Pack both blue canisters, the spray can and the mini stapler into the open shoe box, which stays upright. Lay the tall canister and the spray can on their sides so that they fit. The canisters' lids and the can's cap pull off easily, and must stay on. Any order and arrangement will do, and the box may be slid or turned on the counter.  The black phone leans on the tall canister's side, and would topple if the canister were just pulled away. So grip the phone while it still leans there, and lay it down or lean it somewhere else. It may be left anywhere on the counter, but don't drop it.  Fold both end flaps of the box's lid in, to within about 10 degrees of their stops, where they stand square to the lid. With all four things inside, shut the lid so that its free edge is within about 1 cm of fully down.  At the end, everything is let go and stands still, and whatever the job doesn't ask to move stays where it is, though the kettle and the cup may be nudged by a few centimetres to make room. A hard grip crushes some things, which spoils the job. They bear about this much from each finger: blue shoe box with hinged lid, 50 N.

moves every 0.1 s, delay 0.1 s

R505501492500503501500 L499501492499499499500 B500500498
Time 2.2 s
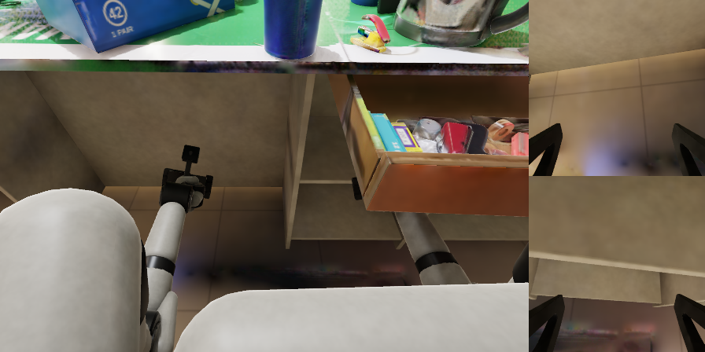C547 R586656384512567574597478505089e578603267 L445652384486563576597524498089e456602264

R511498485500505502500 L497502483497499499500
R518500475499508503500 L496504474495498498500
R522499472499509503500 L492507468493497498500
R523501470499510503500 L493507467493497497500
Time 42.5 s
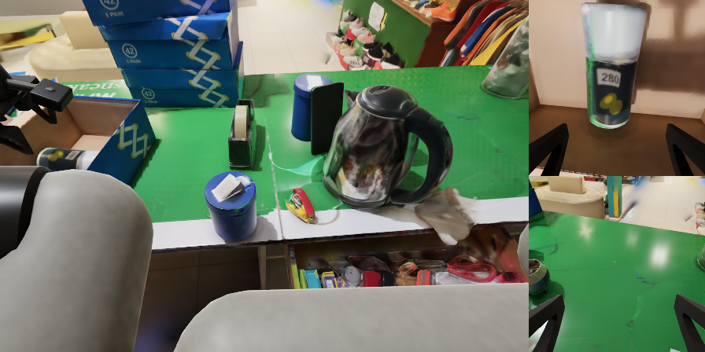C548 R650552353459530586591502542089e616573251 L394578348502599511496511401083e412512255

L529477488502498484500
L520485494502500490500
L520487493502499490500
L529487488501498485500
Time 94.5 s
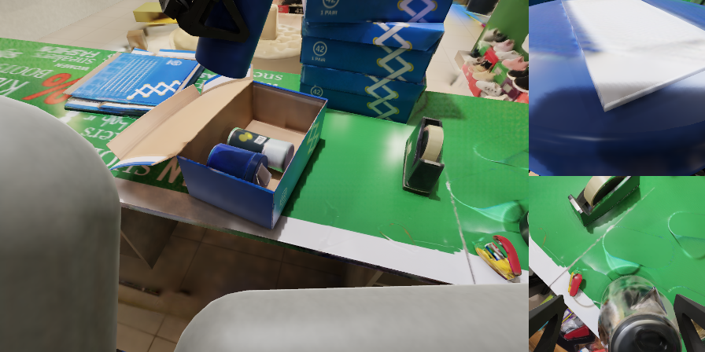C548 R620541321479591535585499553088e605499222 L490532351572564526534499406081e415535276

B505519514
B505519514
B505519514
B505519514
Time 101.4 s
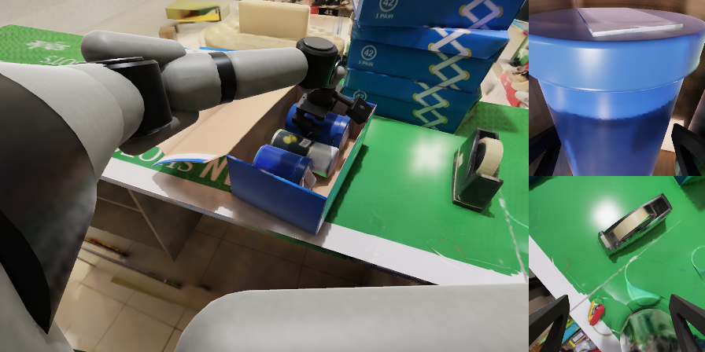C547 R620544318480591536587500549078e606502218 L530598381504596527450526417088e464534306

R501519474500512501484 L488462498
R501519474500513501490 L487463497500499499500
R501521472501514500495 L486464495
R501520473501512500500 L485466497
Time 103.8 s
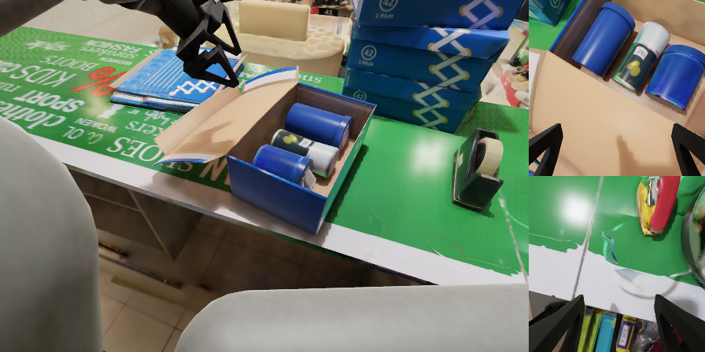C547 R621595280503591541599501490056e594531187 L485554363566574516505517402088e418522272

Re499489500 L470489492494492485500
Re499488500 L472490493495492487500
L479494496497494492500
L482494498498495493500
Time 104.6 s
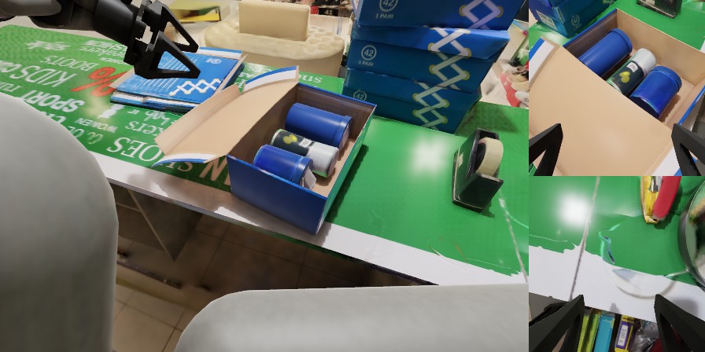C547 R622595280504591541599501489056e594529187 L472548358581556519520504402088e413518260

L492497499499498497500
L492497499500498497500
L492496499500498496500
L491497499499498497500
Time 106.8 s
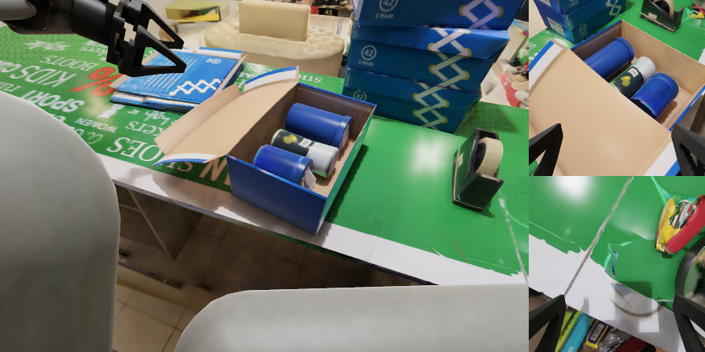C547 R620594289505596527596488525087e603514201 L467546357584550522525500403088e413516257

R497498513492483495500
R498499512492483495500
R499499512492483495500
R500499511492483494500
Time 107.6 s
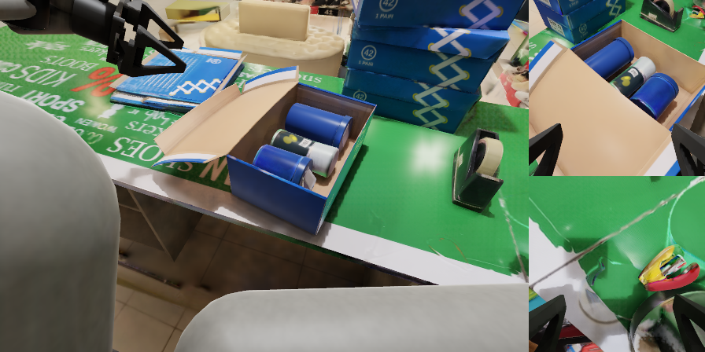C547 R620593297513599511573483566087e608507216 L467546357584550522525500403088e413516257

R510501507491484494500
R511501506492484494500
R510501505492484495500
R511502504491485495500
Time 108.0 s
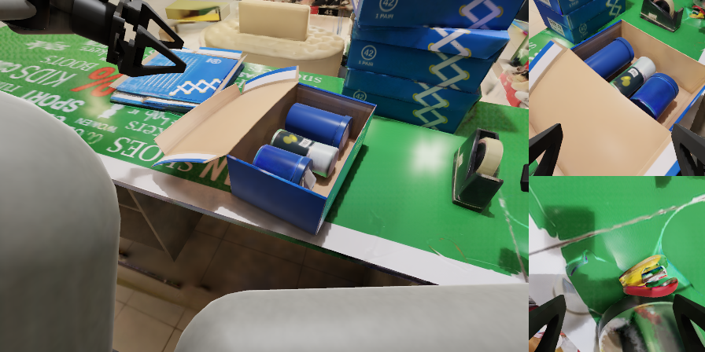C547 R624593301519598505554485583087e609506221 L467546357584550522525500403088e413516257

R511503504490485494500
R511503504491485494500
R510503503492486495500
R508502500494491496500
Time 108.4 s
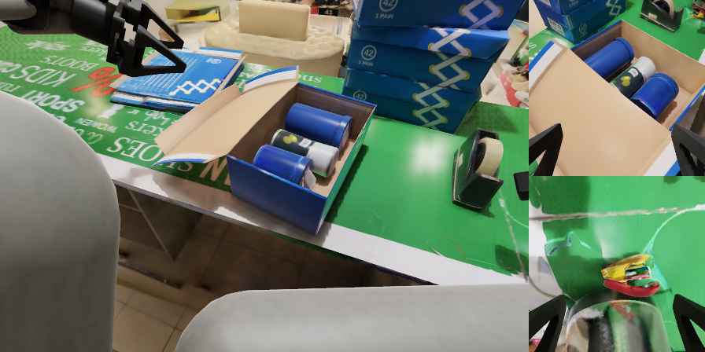C547 R628594304527596501533490594087e610505225 L467546357584550522525501403088e413516257

R506502500494493497500
R507501501494492497500
R508501501494491496500
R506501500495494497500
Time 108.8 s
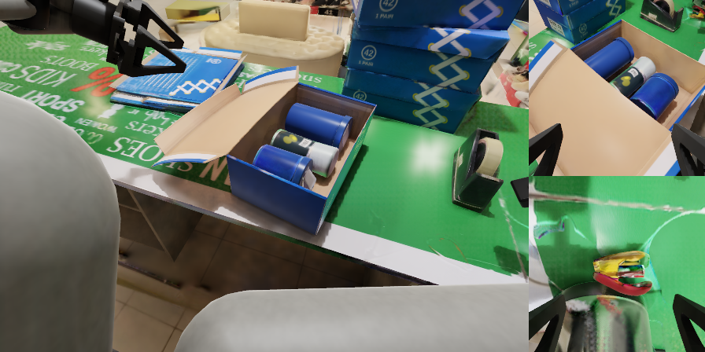C547 R630595306531595498521495598087e610505227 L467546357584550522525501403088e413516257

R505502499495495498500
R506501499496494497500
R505500498497496498500
R503500497
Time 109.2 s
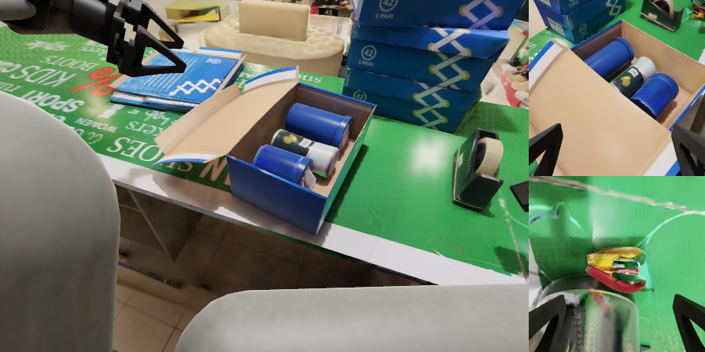C547 R632595307535594498512498599087e611504229 L467546357584550522525501403088e413516257

R503500497
R502499498
R501499498
R501499498
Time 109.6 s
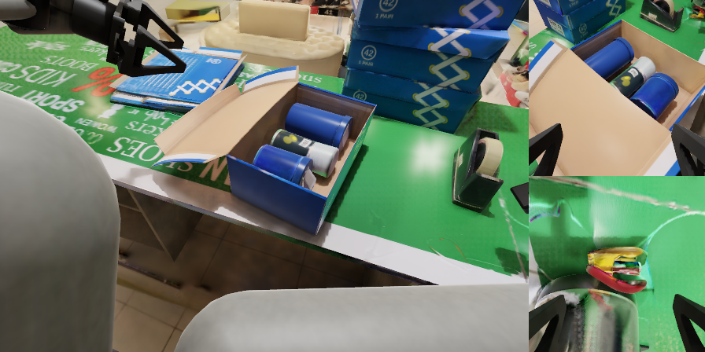C547 R632595307535594497512499599087e611504229 L467546357584550522525501403088e413516257

hold
hold
hold
hold
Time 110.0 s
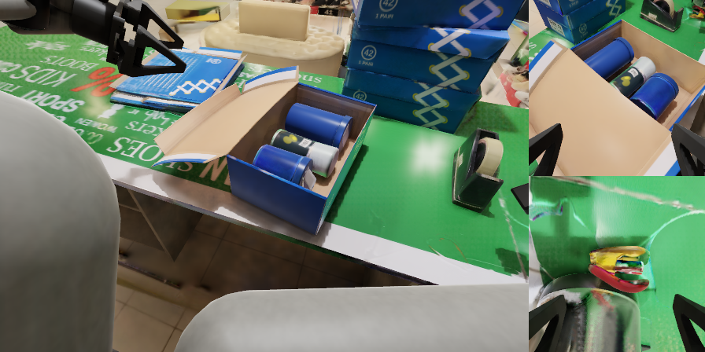C547 R632595306535594496512500599087e611504229 L467546357584550522525501403088e413516257

hold
R504506500500500499500
R508513500499499498500
R510520499
R509522500500498499500
R507518499
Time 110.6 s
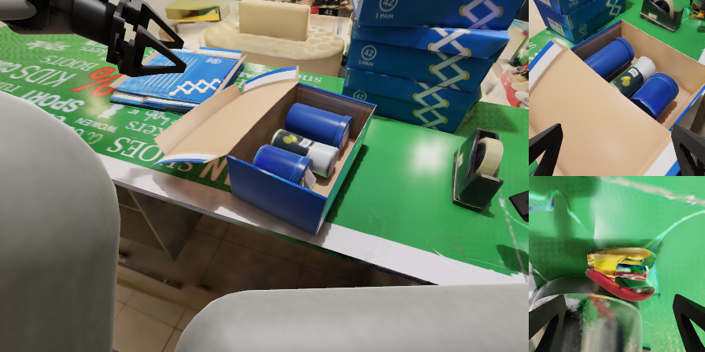C547 R636601306538593495511501599087e611505233 L467546357584550522525501403088e413516257

R504515499
R504513500
R502512500
R502510499
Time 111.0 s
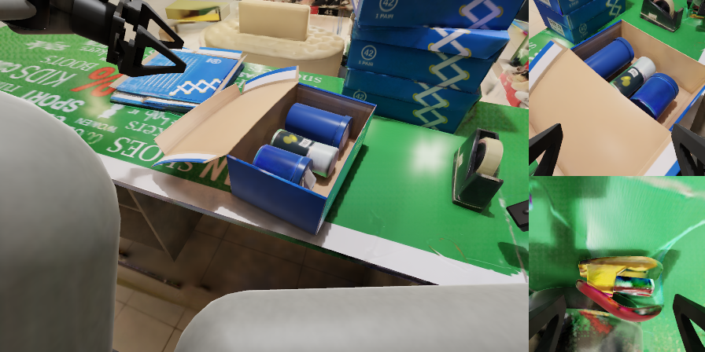C547 R638606306538592495510501600087e612505237 L467546357584550522525501403088e413516257

R501508500
R500507500
R500507500
R501507500
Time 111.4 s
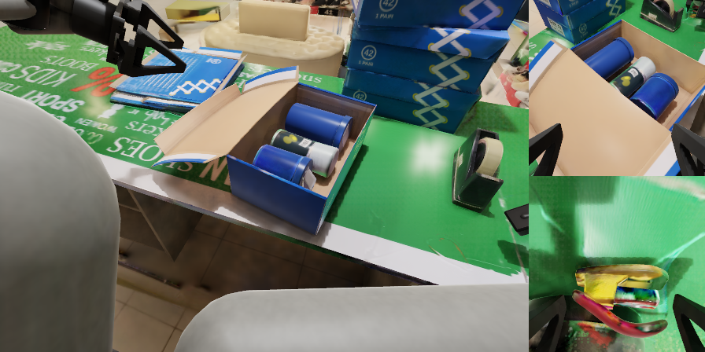C547 R639608306538592495510501600087e612506239 L467546357584550522525501403088e413516257

R502507499
R500504500501500500495
R498502501501500500495
R498501501501500500490
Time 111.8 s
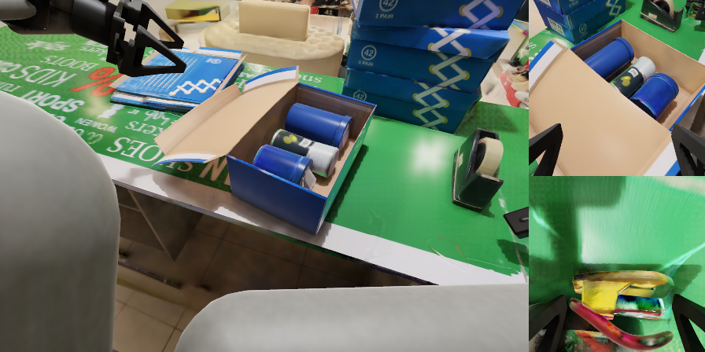C547 R640610305538592495510502600084e612506240 L467546357584550522525501403088e413516257

R499500501501500500490
R500500500501501500490
R499500500501501500490
R499500500501501500490
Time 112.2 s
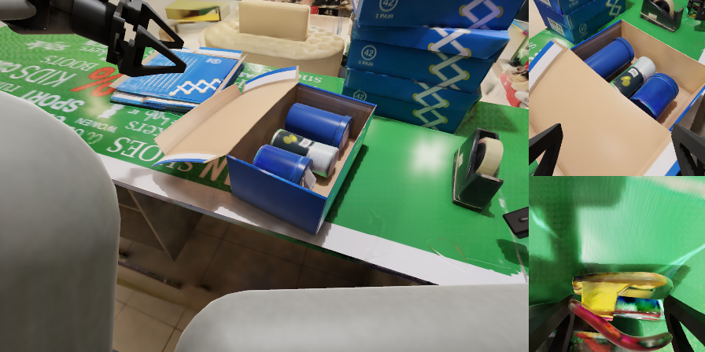C547 R640610306538592495510501600069e612506240 L467546357584550522525501403088e413516257

R500500500501500501490
R499500500500500501490
R499500500500500501495
R499500499500500501495
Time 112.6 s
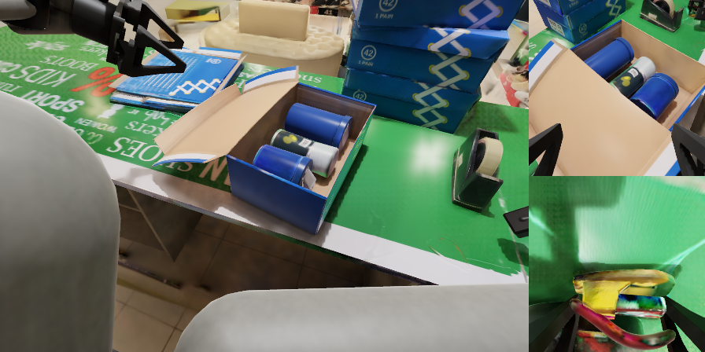C547 R640610306539592496510501599063e612506240 L467546357584550522525501403088e413516257

R499500499500500501495
R499500500500500500505
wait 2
R499497500
R497493500
R494486501
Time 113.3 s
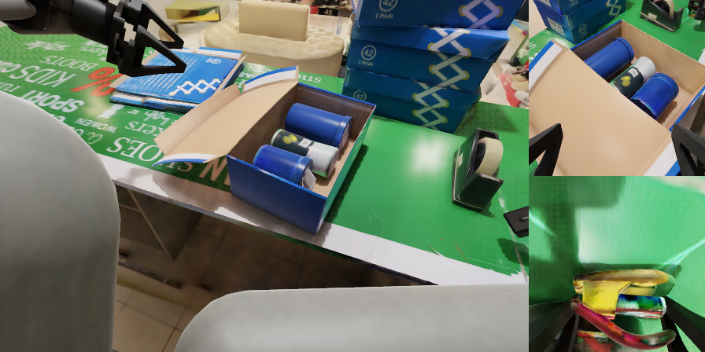C547 R639610306538592496510500600063e612506239 L467546357584550522525500403088e413516257

R494479501
R498480500
R500485501
R502491499
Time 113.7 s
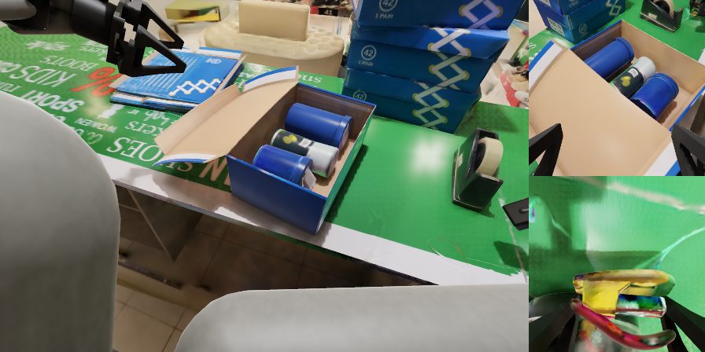C547 R636605306537593496510500600063e612505236 L467546357584550522525500403088e413516257

R502494499
R503496499
R504496499
R503496499
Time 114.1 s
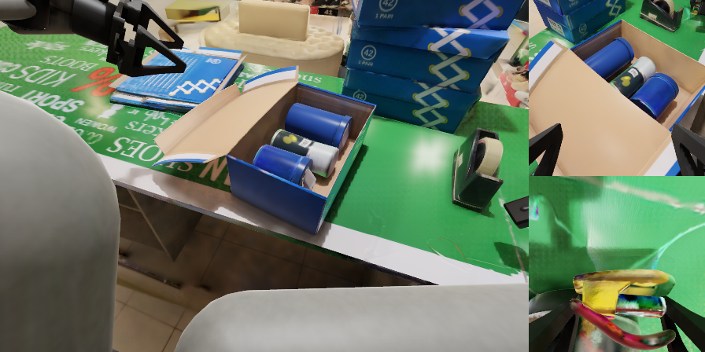C547 R636604307537593496510500600063e612505235 L467546357584550522525500403088e413516257

R503497499
R502498500
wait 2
R494492503500498500500
R488485506500496501500
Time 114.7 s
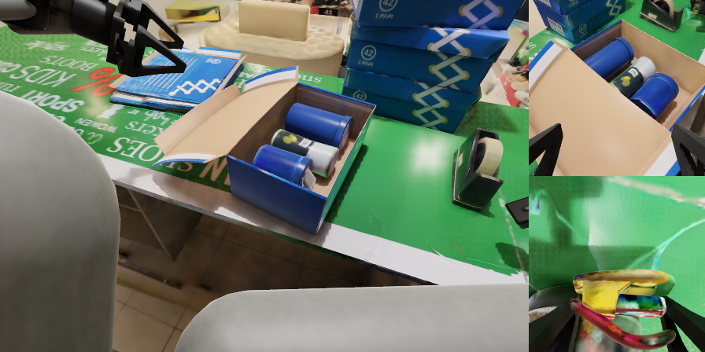C547 R637603306538592496510501600063e611505235 L467546357584550522525500403088e413516257

R475471513500492501500
R467462516500489501500
R461456523501487502500
R462457522501487502500
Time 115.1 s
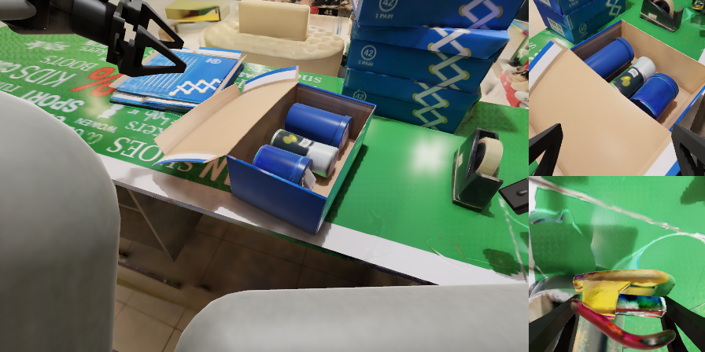C547 R626592310537593499498502600063e610504230 L467546357584550522525500403088e413516257

R466468518500489501500
R467478516500489501500
R467483515499490502500
R478489509499493502500
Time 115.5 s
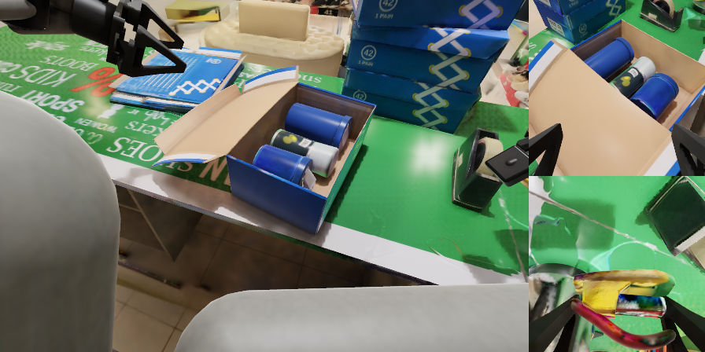C547 R614580317535593504484502599063e610502229 L467546357584550522525500403088e413516257

R477490512500493501500
R471491513499491502500
R462489517499488502500
R475492511500492501500
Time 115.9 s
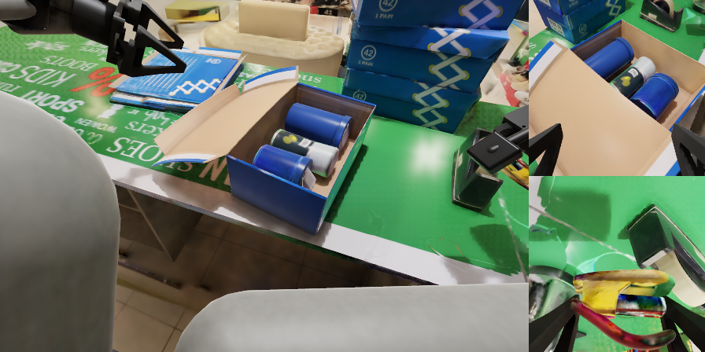C548 R602576322533594507475501597063e607501233 L465546358584550521524500403088e411516258

R475496510499493501500
R469496513499491502500
R461494518499488502500
R471498511499491501500
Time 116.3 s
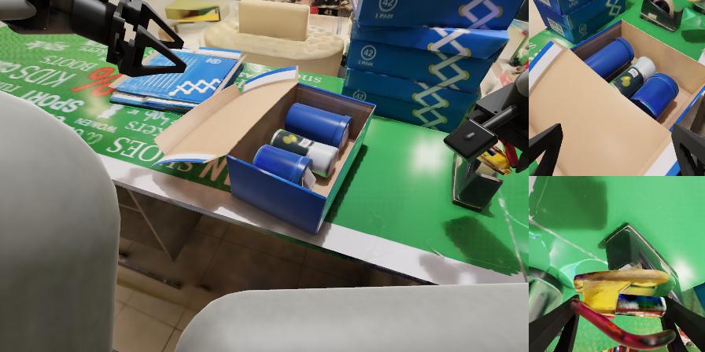C548 R592573327531594511464501593063e606499239 L465546358584550521524500403088e411516258

R472499511499491501500
R468498514499491502500e501499522
R461496517499489502500e500499527
R473502508498492502500
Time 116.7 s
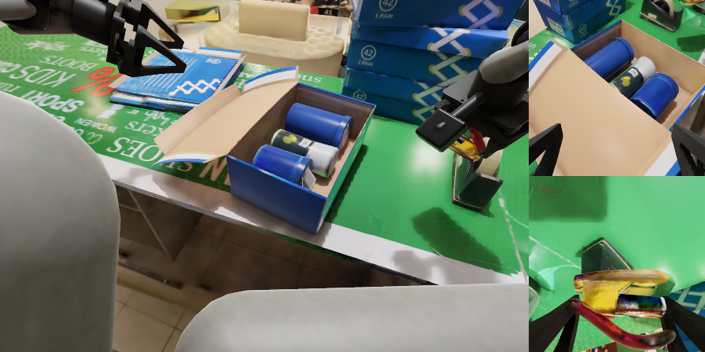C547 R582570332528595515453500588063e608497245 L467546357584550522525500403088e413516257

R474504508497493501500
R468500513499491501500
R460498516499489502500
R474501510499493502500
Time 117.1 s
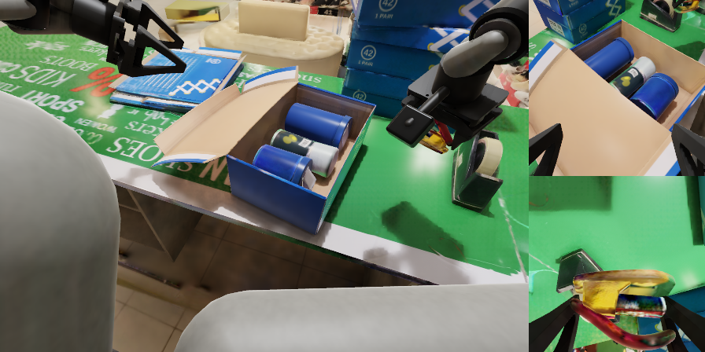C547 R569570336526595517442501581063e606497255 L467546357584550522525500403088e413516257

R475502511499494502500
R468502514499493502500
R460502517499491502500
R471503510499494502500
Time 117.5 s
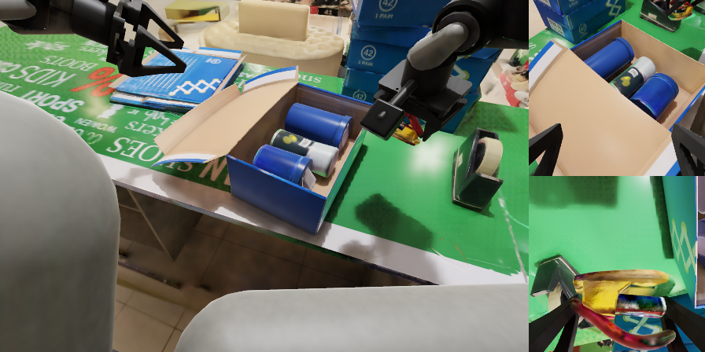C547 R560571341524595518436501577063e604497262 L467546357584550522525500403088e413516257

R473504510499495502500
R469504513499494502500
R462504516499493502500
R471504510499494501500
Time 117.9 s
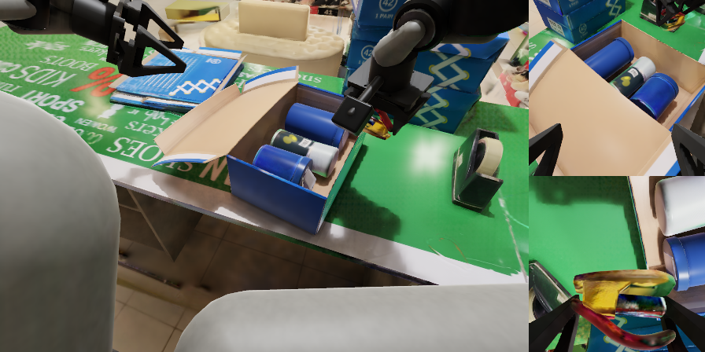C547 R549572345521596519430501572063e600498271 L467546357584550522525500403088e413516257

R473505510499495501500
R469505513499495501500
R462506516499494502500
R471505509499495501500
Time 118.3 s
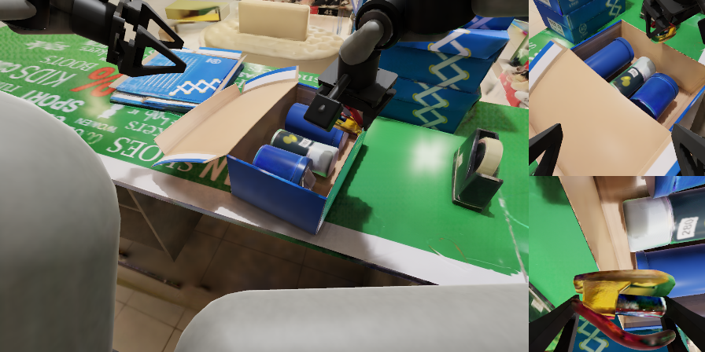C547 R538573350518596520425501567063e595500280 L467546357584550522525500403088e413516257

R474506510500495501500
R470507513500495501500
R463507516500494501500
R472506507499495501500
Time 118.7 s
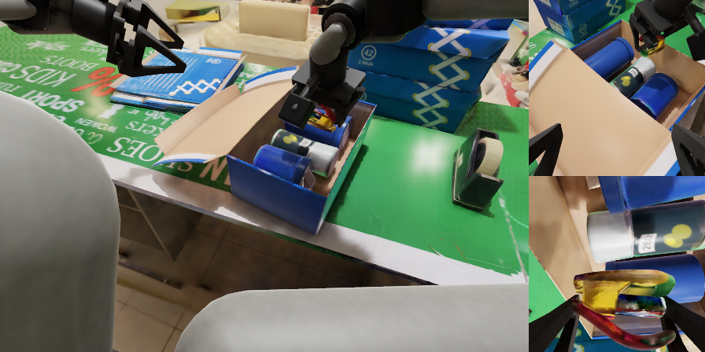C547 R528575355516596521422500563063e589503288 L467546357584550522525500403088e413516257

R478514505499496501500
R481522507499496501500
R484519506499497501500
R489519500
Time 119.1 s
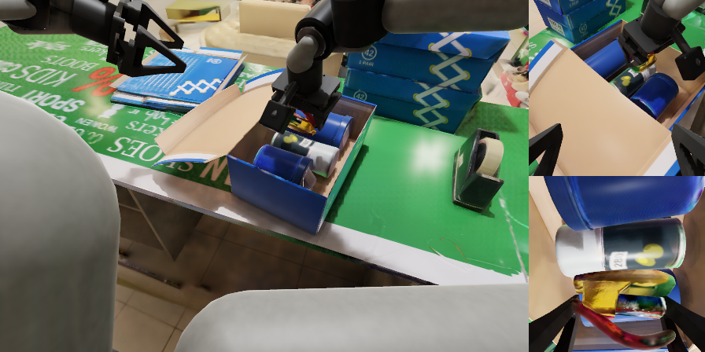C547 R521581358516597520420501559063e584507294 L467546357584550522525500403088e413516257

R494519501e494505505
R496520501
R495515501
R494511501
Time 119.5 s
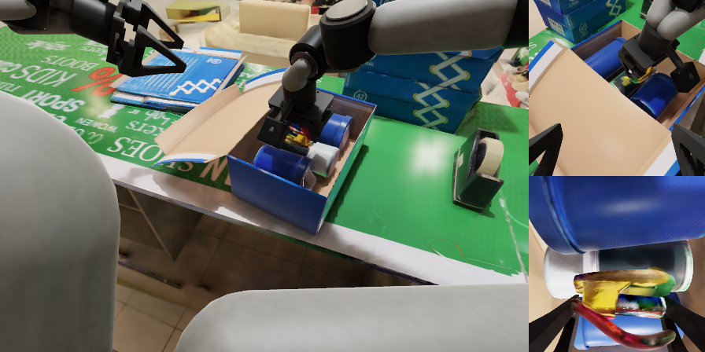C547 R520588357516597520419502558063e582510296 L467546357584550522525500403088e413516257

R495510501
R496511500
R496509501
R496507502
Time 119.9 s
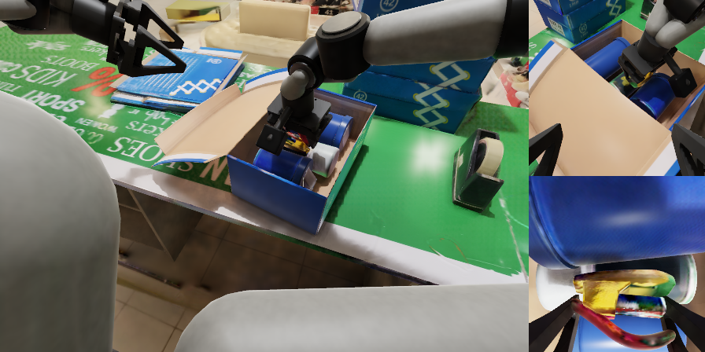C547 R519592357516597520419502558063e581511297 L467546357584550522525500403088e413516257

R496507502
R496508501
R496506501
R496503501
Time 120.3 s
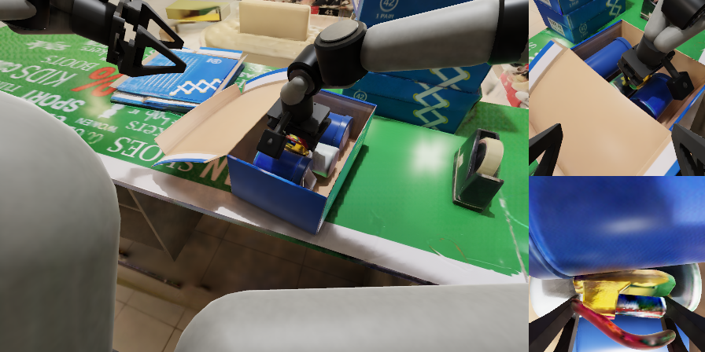C547 R520594357516597520419502558063e581513298 L467546357584550522525500403088e413516257

R496502501
R495501501
R496501501
R496501500
R497501500
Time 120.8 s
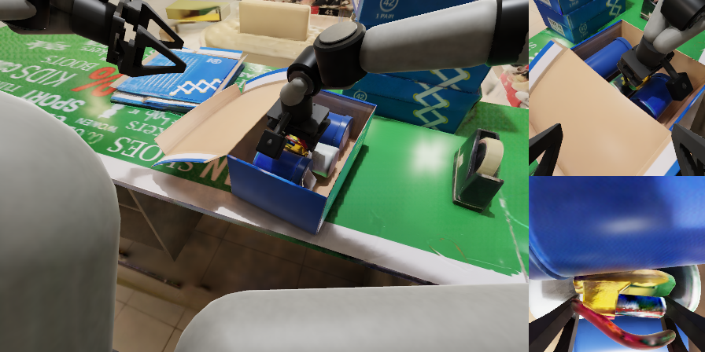C547 R519594358515597520419501558063e581513298 L467546357584550522525500403088e413516257

R498501500
hold
hold
hold
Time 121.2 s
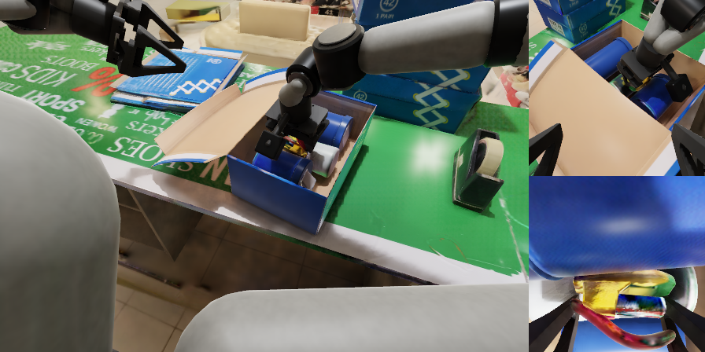C547 R519595358515597520418500558063e581513298 L467546357584550522525500403088e413516257

hold
R500499500500500500521
R500499500500500500521
R500499500500500500514
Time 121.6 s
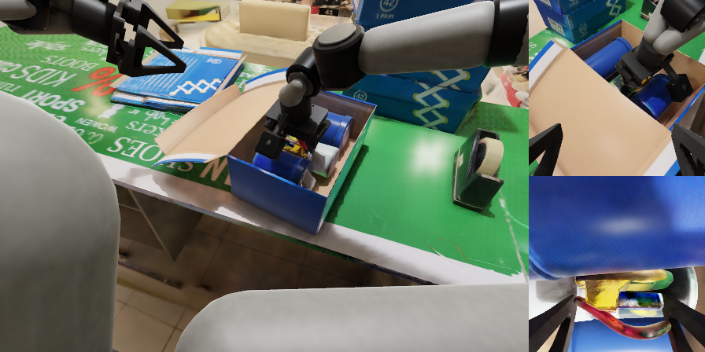C547 R519595358515597520418500558075e581513298 L467546357584550522525500403088e413516257

hold
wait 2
R500489500
R500480500
R502468501
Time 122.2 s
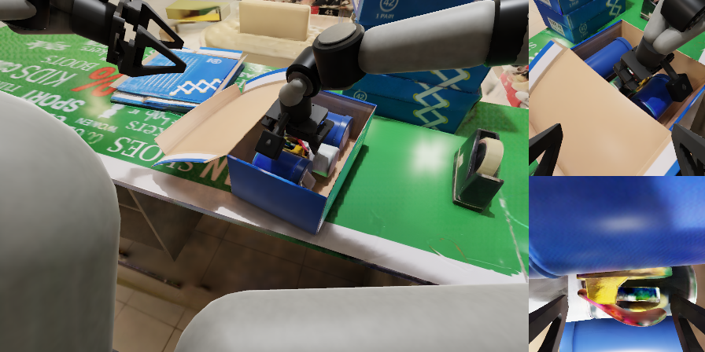C547 R518592358514597521418499558083e581512297 L467546357584550522525500403088e413516257

R505461502500502501500
R505465501
R506476505499506504500
R506483508499511507500
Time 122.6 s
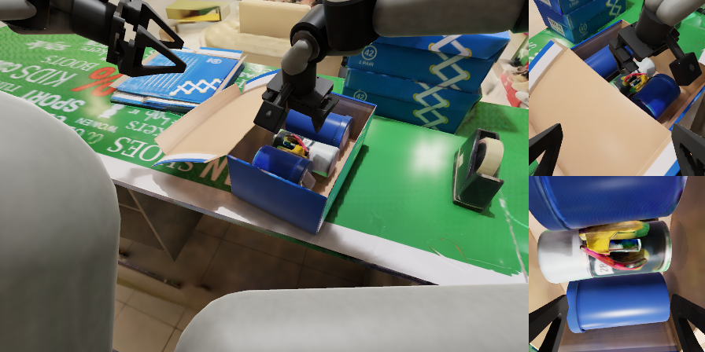C547 R518580360512597522420497560083e582508295 L467546357584550522525500403088e413516257

R509490512499515510495
R511494516500517512495
R510496517500517512490
R509496516500516512490
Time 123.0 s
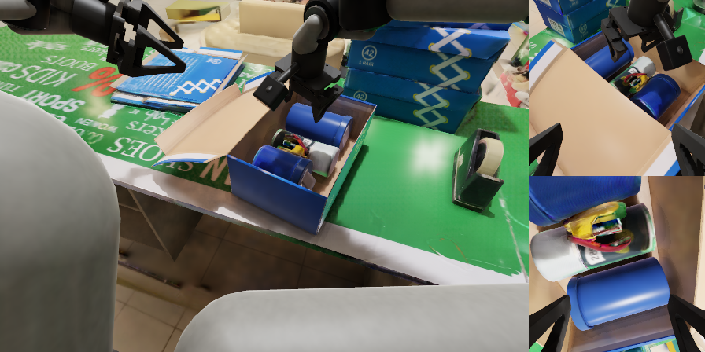C547 R520577364503598519434487574077e585508294 L467546357584550522525500403088e413516257

R508495516500516513490
R509495516500516513490
R510495517500517512490
R509496517500517512490
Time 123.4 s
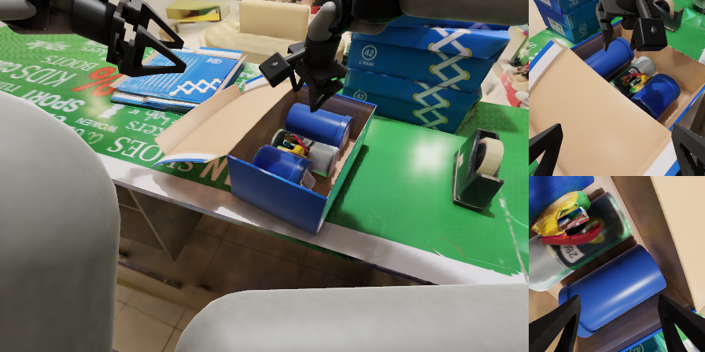C547 R522575371490597520455477586060e587511295 L467546357584550522525500403088e413516257

R508496516500516512490
R509496516499516512490
R509496517500516513490
R509495517500517513490
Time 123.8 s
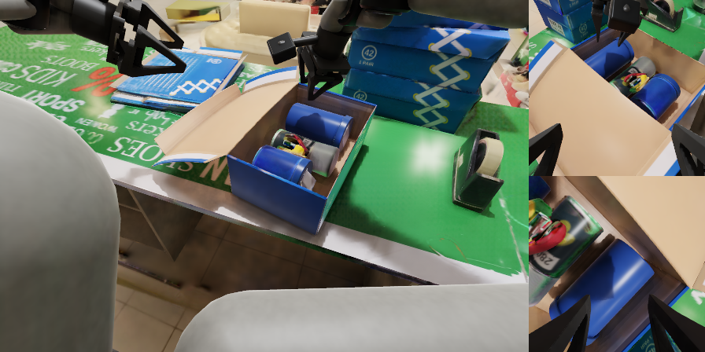C547 R523572379476594525482471594042e589515296 L467546357584550522525500403088e413516257

R509497515499516512490
R509496516500516512490
R509496516500516512490
R509497516499516512490
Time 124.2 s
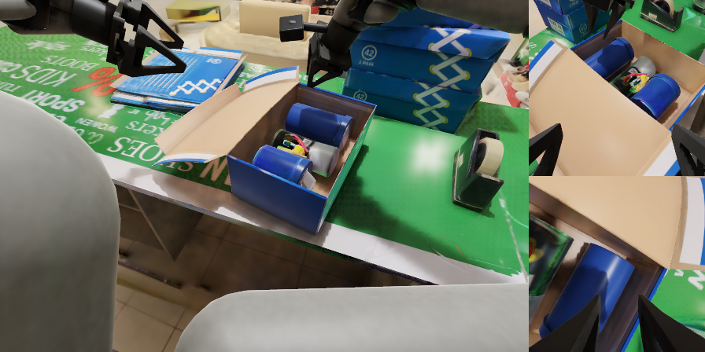C547 R525571385468590530506470595028e590519297 L467546357584550522525500403088e413516257

R509497517499517512490
R507497516500516512490e503519505
R503497514500515513491e502520506
R504499514499515513493
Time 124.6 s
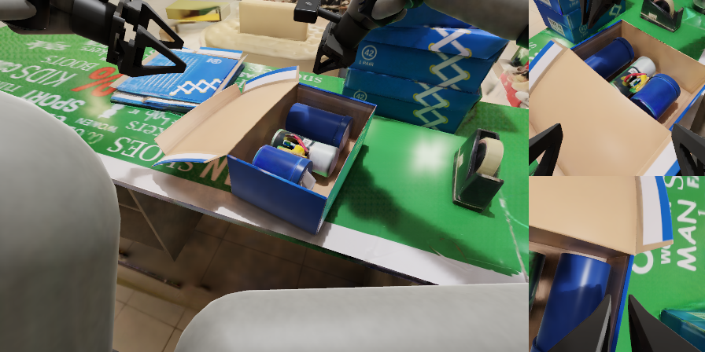C547 R529569393461584539534473590012e591525299 L467546357584550522525500403088e413516257

R502499513499514513495
R503497515500515512495
R505498515499515512500
R504499515499515513500
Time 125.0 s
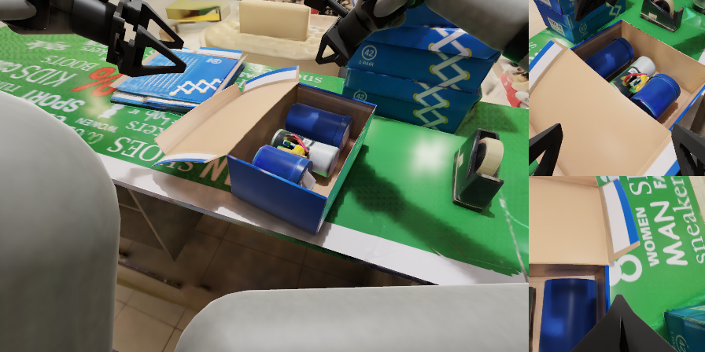C547 R531567400457575549559482579000e590533301 L467546357584550522525500403088e413516257

R501507516499515513500
R499516517499515512500
R495528517498512511505
R492533517499510510500
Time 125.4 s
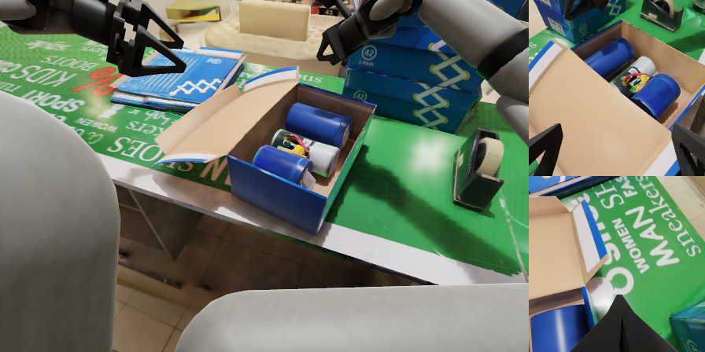C547 R532570407457569558575492566000e587542304 L467546357584550522525500403088e413516256

R493525514500508508500e485526505
R490519513500504505500 L490506491501498496500
R489516516501502503500 L481514483502495493500
R490513516501502503500 L476520482500493493500
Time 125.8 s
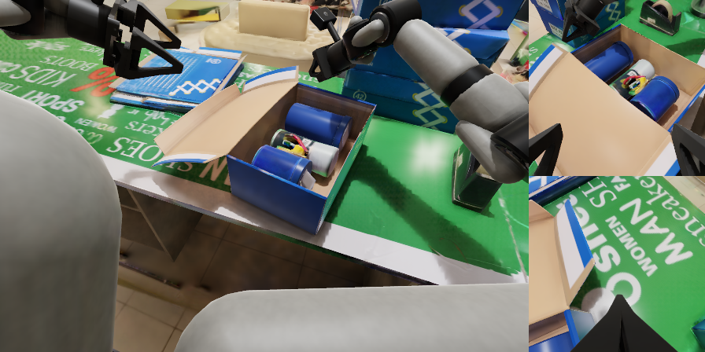C547 R529581412457567561581500558000e581551306 L465547355586546524526501403089e413514254

R487507511 L476518482501493493494
R486501508 L477515481503494493494
R487499507 L475518479502493493488
R490496505 L484511488501495495488
